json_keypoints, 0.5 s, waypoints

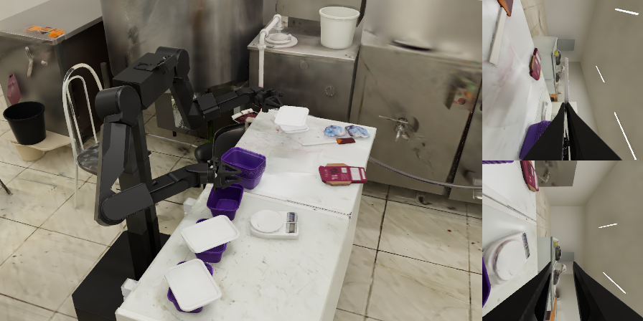R 414 -113 191, 93 37 0, 0 0 100, 32. L 400 465 183, 91 -43 0, 0 1 100, 4. Camera 934 -1451 1240, -29 77 -56, 93 36 0
{"right": {"points": [302.5, -156.7, 192.0, 414.0, -112.7, 165.3, 414.2, -112.6, 217.6]}, "left": {"points": [291.6, 516.5, 183.0, 400.2, 465.6, 195.3, 400.3, 465.4, 171.5]}}

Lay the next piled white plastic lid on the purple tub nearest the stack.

{"right": {"points": [355.2, -103.3, 202.2, 463.4, -51.5, 173.1, 463.3, -51.2, 231.2]}, "left": {"points": [347.5, 429.1, 192.4, 446.7, 361.4, 201.4, 446.7, 361.8, 181.4]}}
